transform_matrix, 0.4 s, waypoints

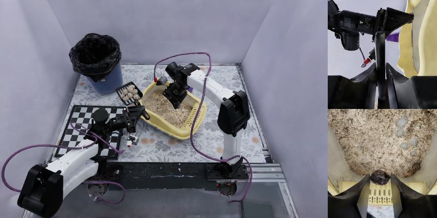R 317 -64 141, 11 25 -96, 84 -54 -4, 32. L 229 100 222, 31 -95 -3, 2 4 -100, 12. Camera -193 19 887, 54 -2 -84, -1 -100 2
right matrix: 0.534 0.838 0.113 0.317 0.802 -0.545 0.246 -0.064 0.267 -0.041 -0.963 0.141; gripper: 0.032
left matrix: -0.950 0.022 0.313 0.229 -0.312 0.041 -0.949 0.100 -0.033 -0.999 -0.032 0.222; gripper: 0.012

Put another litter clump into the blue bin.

right matrix: 0.467 0.856 0.224 0.314 0.687 -0.510 0.518 -0.004 0.557 -0.088 -0.826 0.233; gripper: 0.000
left matrix: -0.949 0.014 0.315 0.229 -0.315 0.041 -0.948 0.099 -0.026 -0.999 -0.034 0.222; gripper: 0.000
